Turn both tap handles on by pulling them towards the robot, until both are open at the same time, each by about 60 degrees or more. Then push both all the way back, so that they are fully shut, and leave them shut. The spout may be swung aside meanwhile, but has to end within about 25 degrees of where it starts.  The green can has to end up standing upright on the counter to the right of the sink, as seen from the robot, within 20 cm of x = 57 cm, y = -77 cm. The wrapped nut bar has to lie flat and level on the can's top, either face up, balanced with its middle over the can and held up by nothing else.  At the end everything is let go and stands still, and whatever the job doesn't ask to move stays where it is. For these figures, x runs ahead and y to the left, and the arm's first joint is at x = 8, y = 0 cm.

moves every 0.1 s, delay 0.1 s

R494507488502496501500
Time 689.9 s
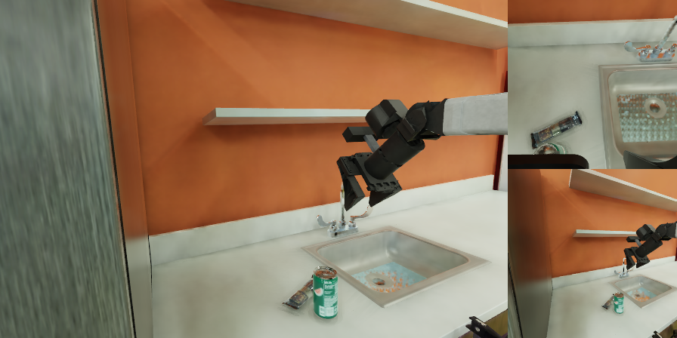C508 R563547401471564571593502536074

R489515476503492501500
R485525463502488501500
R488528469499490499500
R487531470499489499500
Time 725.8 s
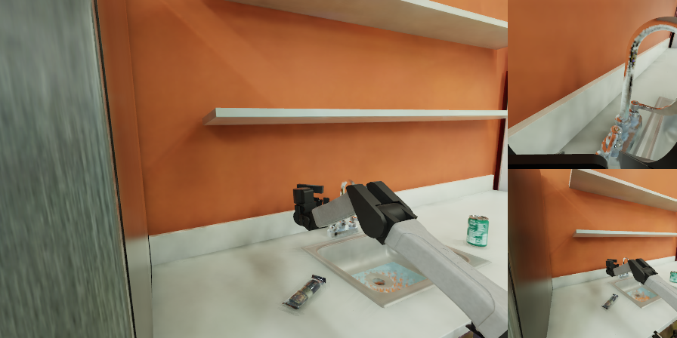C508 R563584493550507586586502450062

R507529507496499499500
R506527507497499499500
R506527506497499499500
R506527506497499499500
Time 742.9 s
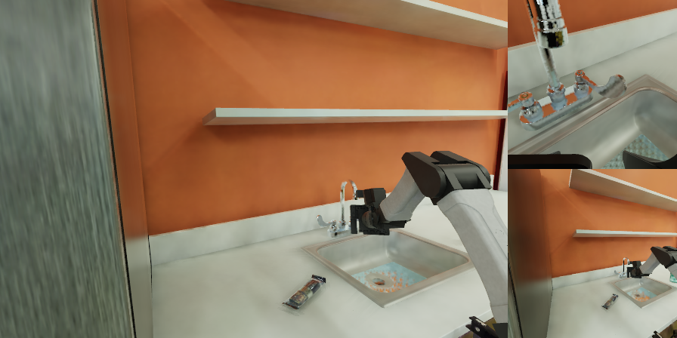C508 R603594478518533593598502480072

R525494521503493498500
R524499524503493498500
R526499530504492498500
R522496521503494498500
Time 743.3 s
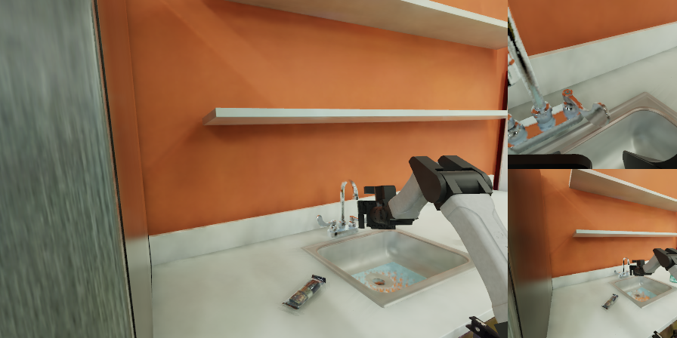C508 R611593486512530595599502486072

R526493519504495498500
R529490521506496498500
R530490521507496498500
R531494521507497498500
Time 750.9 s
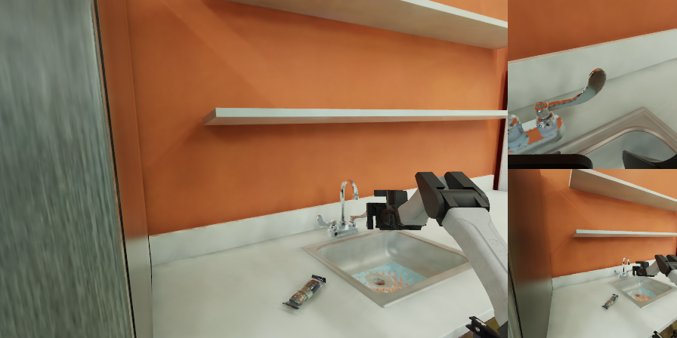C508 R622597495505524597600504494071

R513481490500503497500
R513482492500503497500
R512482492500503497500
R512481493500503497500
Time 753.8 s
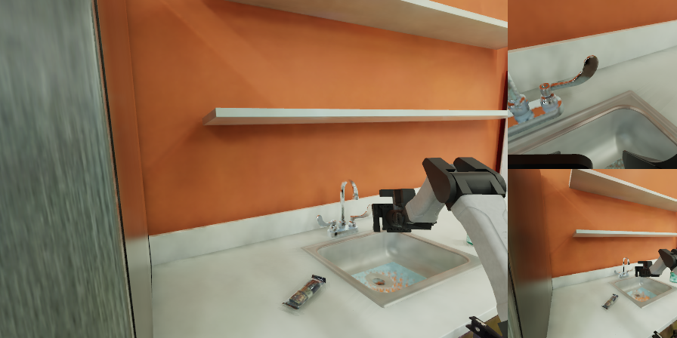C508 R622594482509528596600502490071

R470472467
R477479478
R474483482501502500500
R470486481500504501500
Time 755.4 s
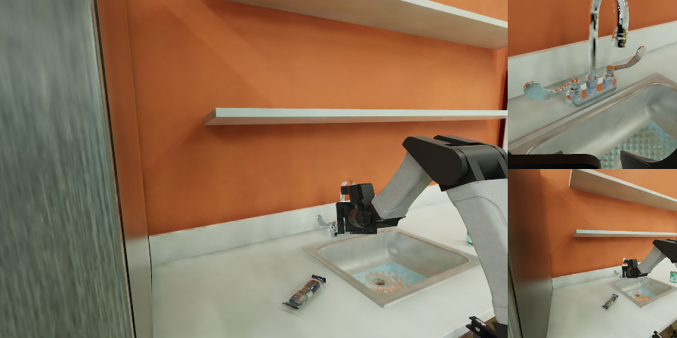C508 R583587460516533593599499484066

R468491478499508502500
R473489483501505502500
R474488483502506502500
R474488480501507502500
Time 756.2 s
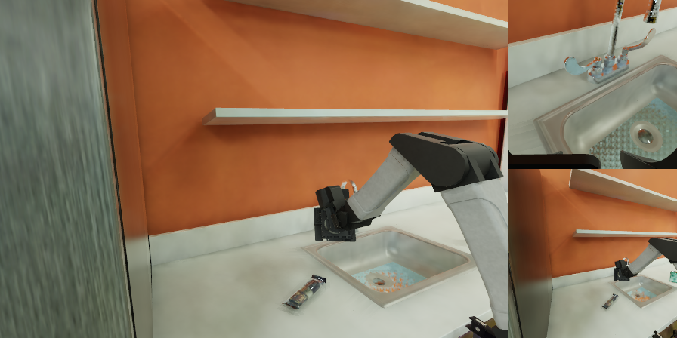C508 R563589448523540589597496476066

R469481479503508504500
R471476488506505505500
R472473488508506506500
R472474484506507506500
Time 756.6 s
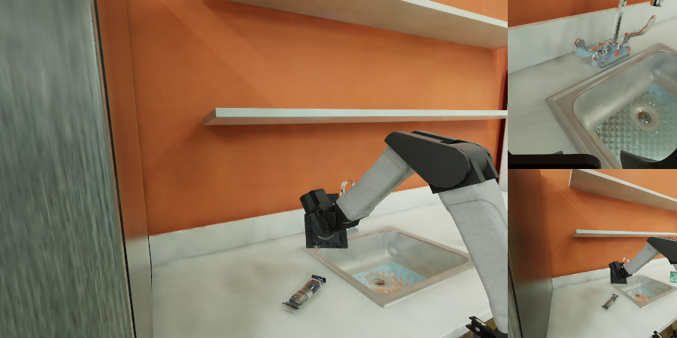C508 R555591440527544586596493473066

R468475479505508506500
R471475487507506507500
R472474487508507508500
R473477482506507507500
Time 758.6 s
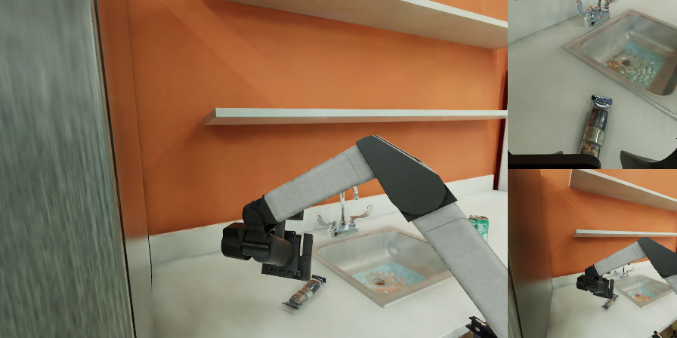C508 R523589398545550574587493452066

R483508483501505507500
R483509484501504507500
R484509486501503506500
R486507488500503506500
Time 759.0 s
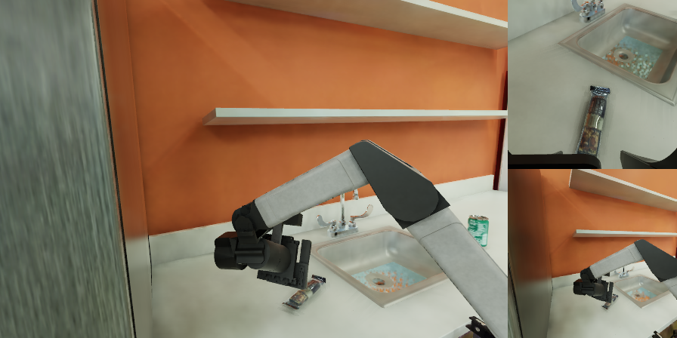C508 R521591394546550573586496448066

R487506489500502505500
R488506489500502505500
R488507489499502504500
R488507489499502503500
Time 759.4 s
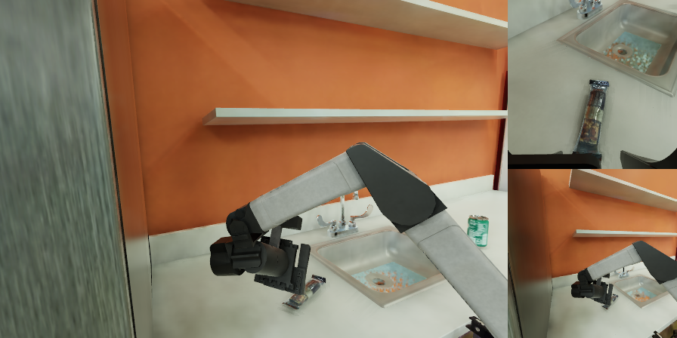C508 R519591391547551572585498447066

R489506492499501503500
R491506494500501503500
R493505496
R493504496
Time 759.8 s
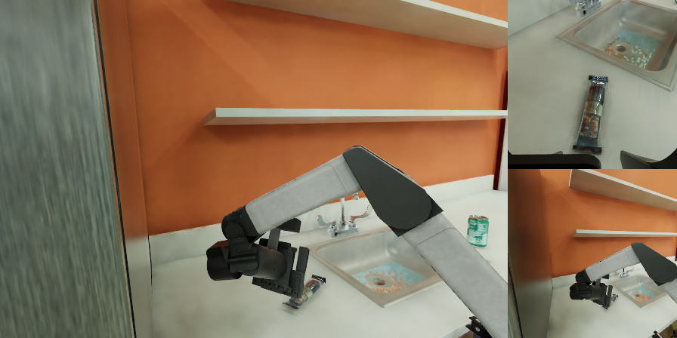C508 R518592389547552571584498446066

R494504496
R493504496
R495504496
R497502498
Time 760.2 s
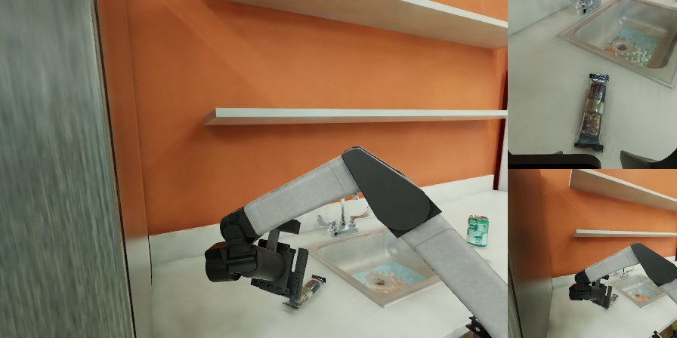C508 R517593389547552571584499445066

hold
hold
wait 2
R508507511502502498500
R515514522504504497500
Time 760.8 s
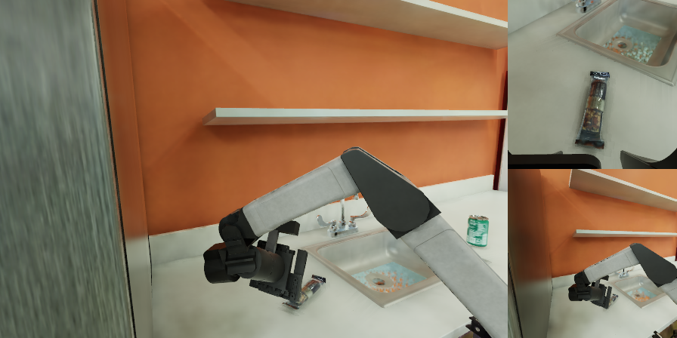C508 R516593388547553571584500445066

R517514523505505496500
R525516526506506494500
R524516525506505494500
R523516522505504494500
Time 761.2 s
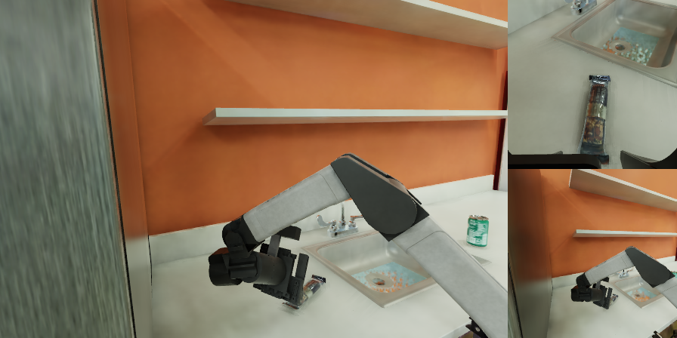C508 R519598394551550571581501441066

R521517517504503494500
R519516512503502495500
R517515509502501495500
R516511507501500495500
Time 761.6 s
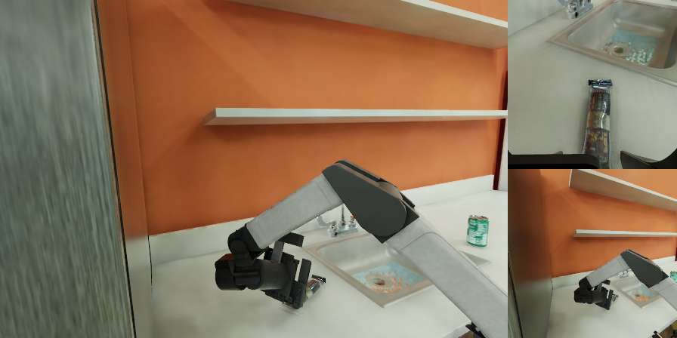C508 R522602399553546571579502439066

R515510506500500495500
R515510505499500494500
R515511504499500494500
R516512504499500494500
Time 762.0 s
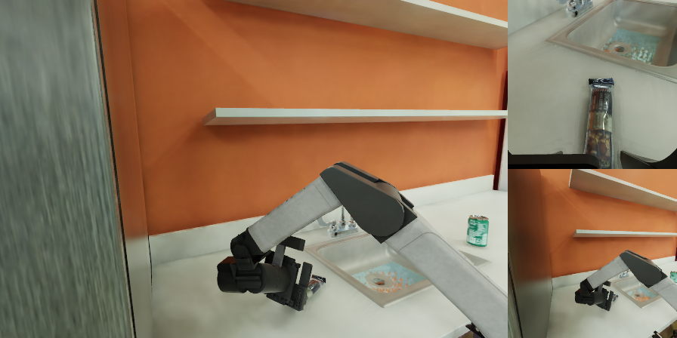C508 R522605400553546571579504439066

R516511504499500494500
R515508503499500494500
R514506503499500495500
R514505502500500495500
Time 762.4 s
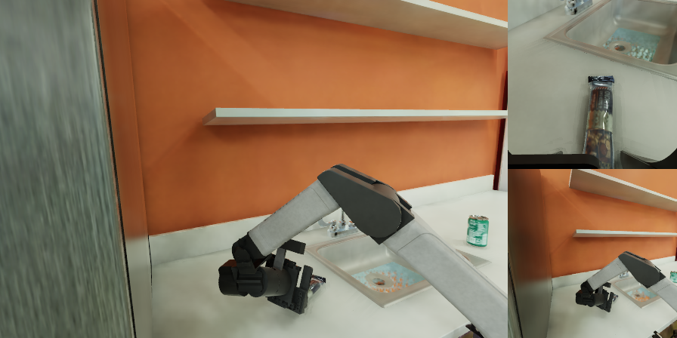C508 R523607401553546571579503439066

R514504502500500495500
R514503502499500495500
R513502502500500495500
R510501502500500496500
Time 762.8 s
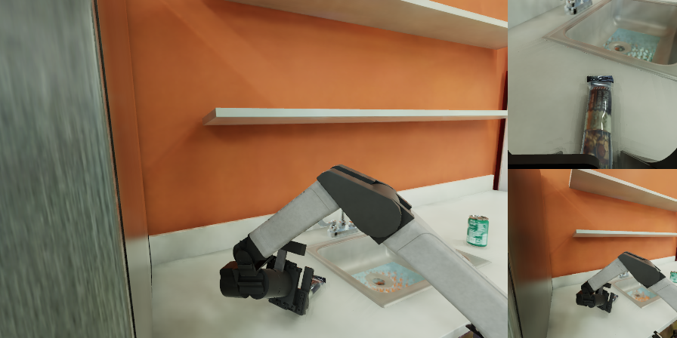C508 R524608401554545571579502439066

R508501502
R505501501
R503501500
R503501500
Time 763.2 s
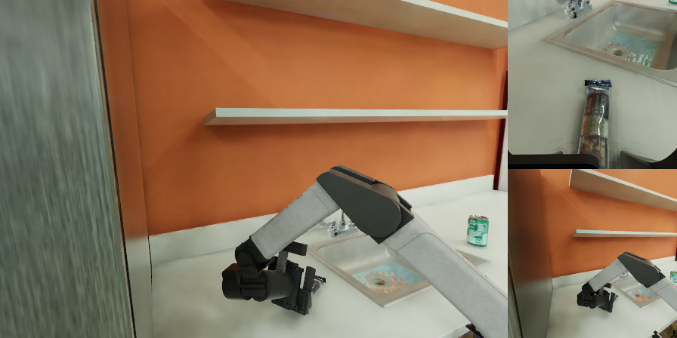C508 R526608402555543572580500439066

R502501500
hold
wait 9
R500501499499500500493
R500501499499500500493
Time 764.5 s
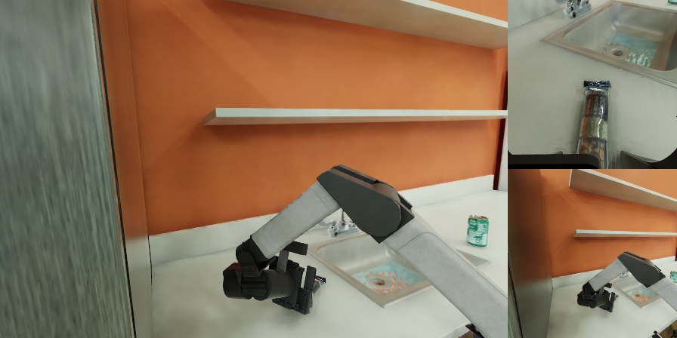C508 R526608402555543572579500439065

R500501499499500500487
R499501498499500500487
R499501498499500500487
R499501497500500499487
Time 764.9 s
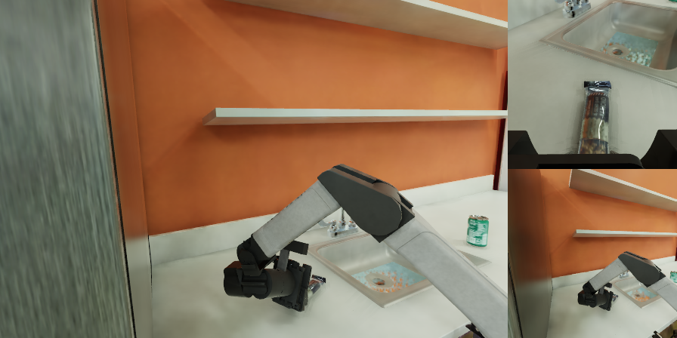C508 R526608402555544571579501439042

R499501497500500499493
R498501498500499500487
R497501498500499500487
R497501498500499500487
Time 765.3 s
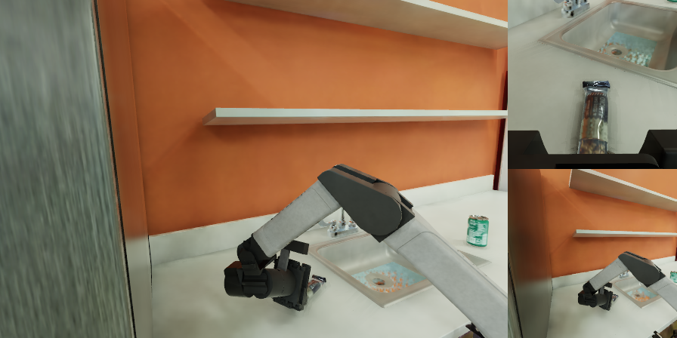C508 R527608402555544571579500438032

R497501498500499500487
R498501498500499500493
R498501498500499500493
R498501498500499500493
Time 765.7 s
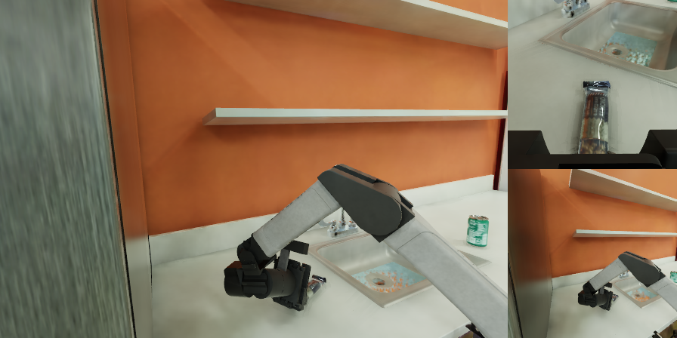C508 R527608402555544571579500438031

R498501498
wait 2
R499477499
R500454499
R502435508
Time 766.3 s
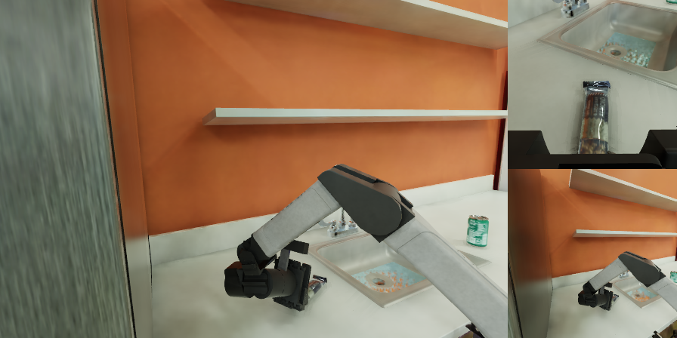C508 R529607401557544569579495438031

R497418524506497507490
R491426527510497509490
R506432539509496507490
R518441548508494504490
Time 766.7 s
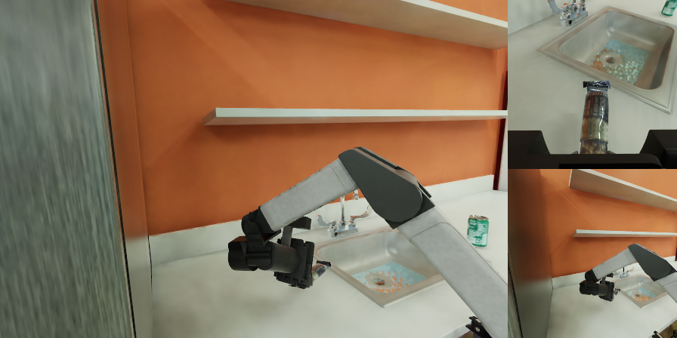C508 R529594402555548569580495440031

R531446548506493499490
R538449541503493493490
R535454534501492492490
R524464521501494492490
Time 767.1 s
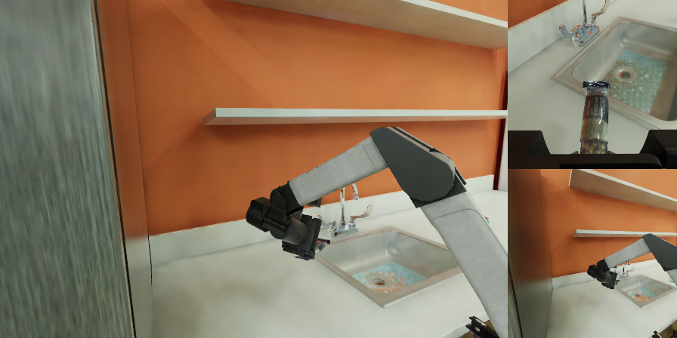C508 R536584418548548574583504444031

R526465520501495493490
R527463525503495496490
R532459530503495498490
R528460522503497497490
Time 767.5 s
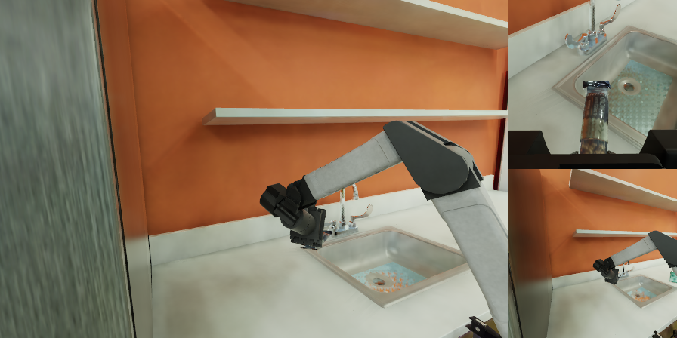C508 R542581425544548576587500450031

R529462520503497497490
R531465521504497498490
R535464524504496499490
R532465518504498499490
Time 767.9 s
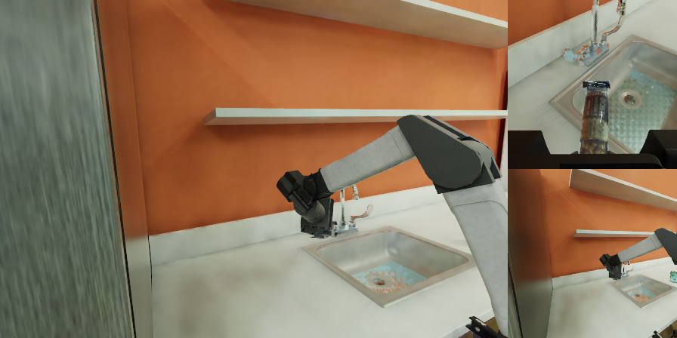C508 R550577433541548578589498454031

R533466515504498499490
R535467515505498499490
R540467517505497500490
R534468513505499499490
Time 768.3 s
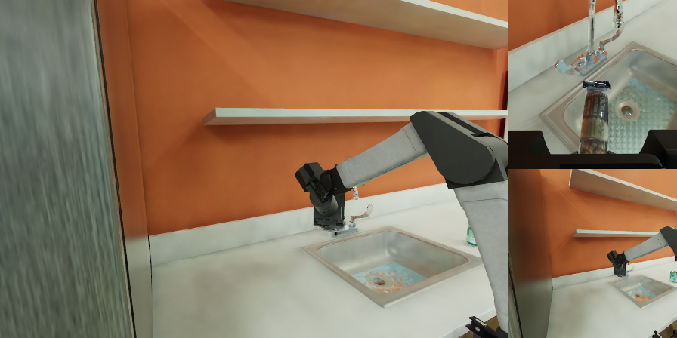C508 R560574438538549579591498458031

R535470510505499499490
R537471509506499500490
R542472510505498500490
R536471508505500500490
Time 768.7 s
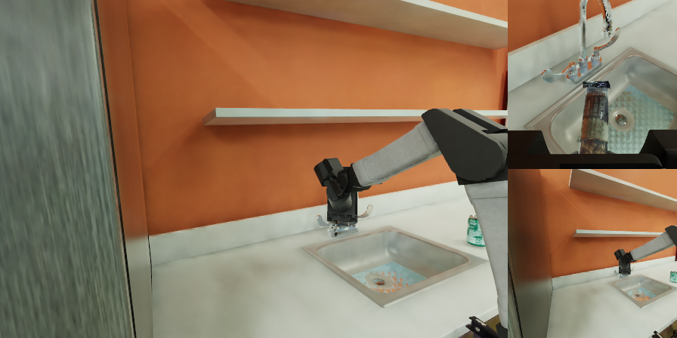C508 R571573442535549580592498461031

R536472507506500500490
R537473507507500500490
R543473507506500500490
R536473506506502499490
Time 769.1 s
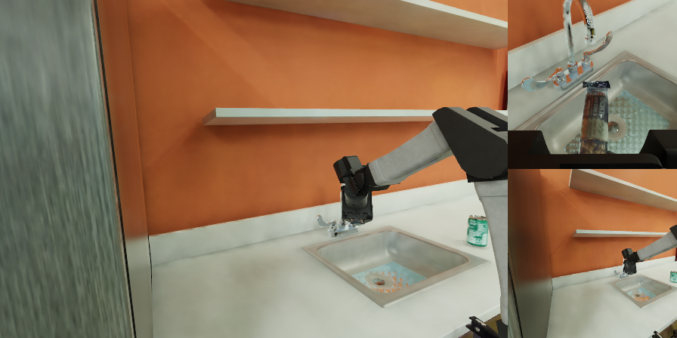C508 R582573444533550580593498462031

R535473506506502500490
R537473508507502500490
R543473509507502500490
R537473506507503499490
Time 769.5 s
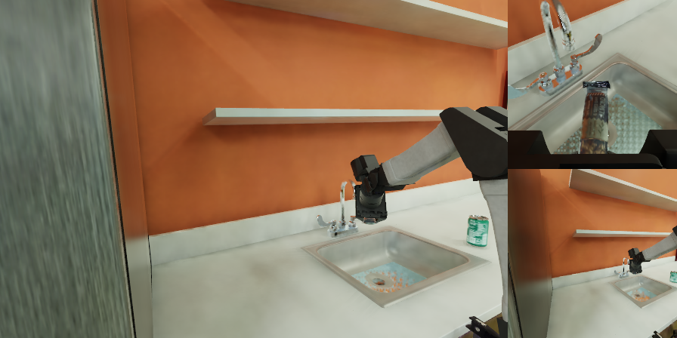C508 R593573446533550580593499463031

R536474506506503499490
R537476508506502499490
R544476511506503499490
R537476509506504499490
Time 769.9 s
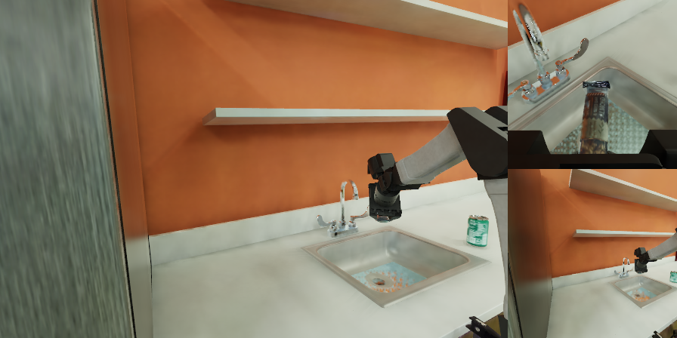C508 R604573448533550580593500462031

R536477512506504498490
R538477516506504498490
R544478520506505498490
R538476517507505498490
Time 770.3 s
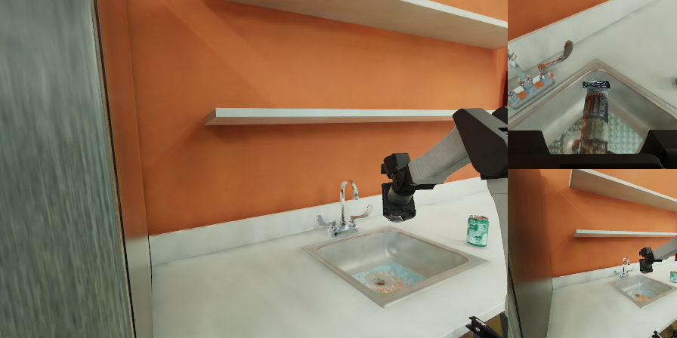C508 R615574449534551579592500461031

R538475517507505498490
R540474518507505498490
R547474521507506498490
R539475516507506498490
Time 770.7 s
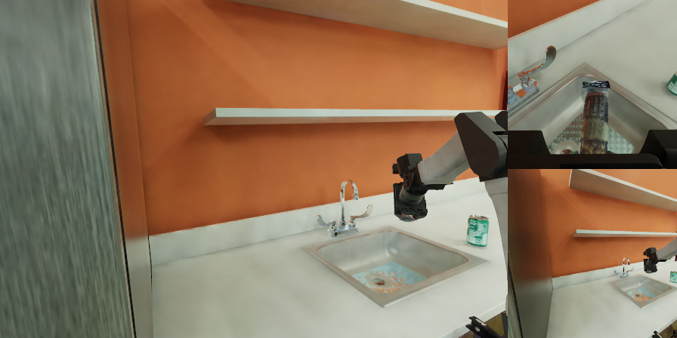C508 R626575452536551578591500458031

R539476515506506497490
R541477516506506497490
R548477519506507497490
R541477513505507497490
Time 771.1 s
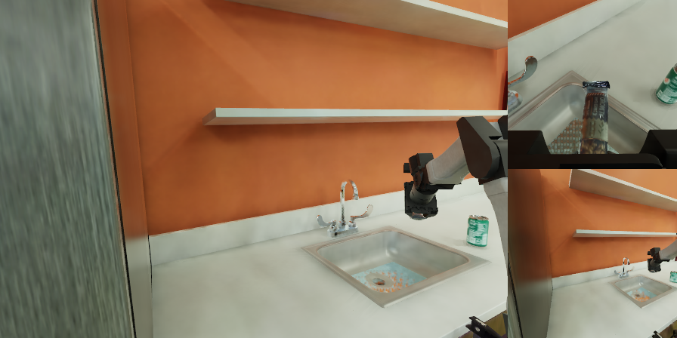C508 R637575455539550578589501455031

R542478512505507497490
R542477514505506497490
R549477517506506497490
R541478511505506497490
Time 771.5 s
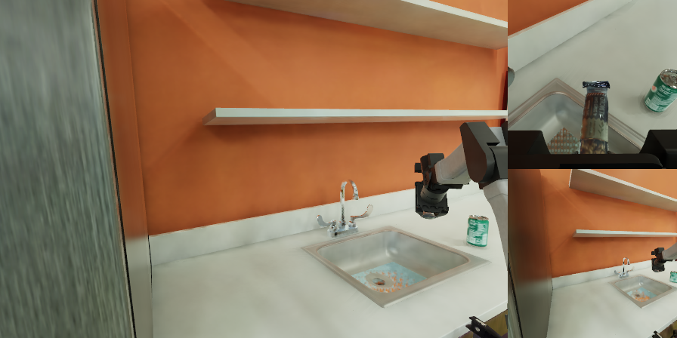C508 R648576459541550576588501452031

R542479511505507497490
R543478513504507497490
R546477516505507497490
R541477510505507497490
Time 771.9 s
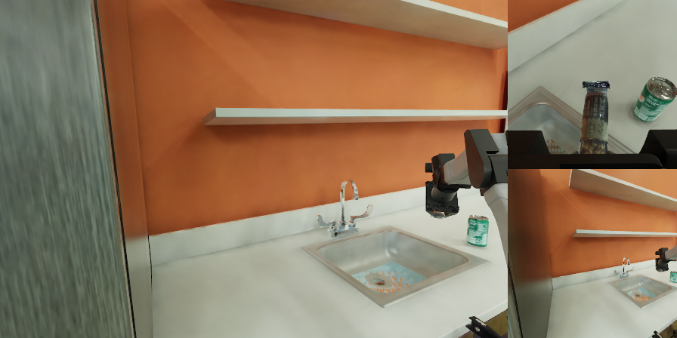C508 R659576462544550575586501449031

R538478508505506496490
R533477508505506496490
R531477509505505496490
R529478507504506497490
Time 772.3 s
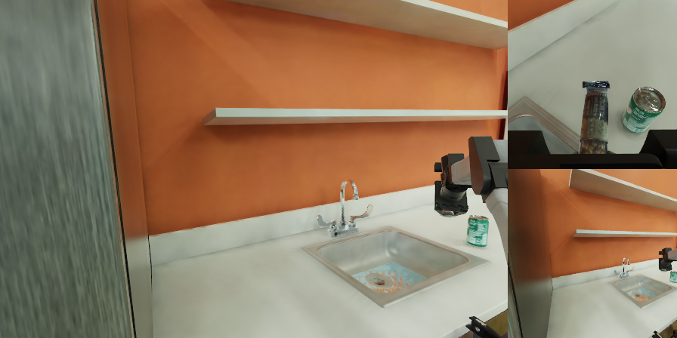C508 R668577464546550574584501446031

R527478506504506497490
R525477505505505496490
R522477505505505496490
R522478504504505497490
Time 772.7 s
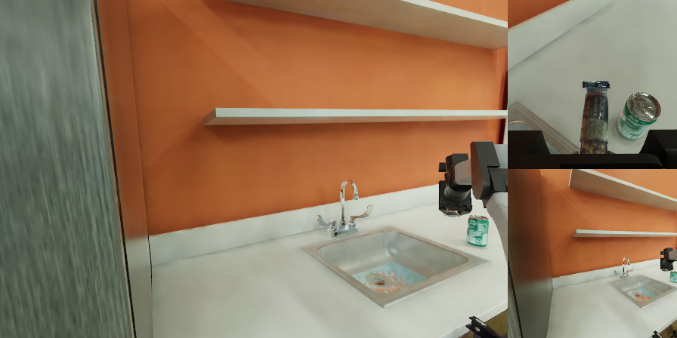C508 R673577465547550573584501445030

R522478504504505497490
R523478504505506496490
R520478502505505496490
R517478501504505496490
